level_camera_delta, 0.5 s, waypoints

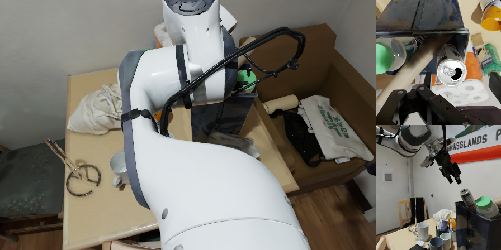R 25 449 490, 7 86 50, -100 4 8, 76. Camera 919, 0 82 57, 100 0 0

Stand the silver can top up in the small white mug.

R501492521503505505499
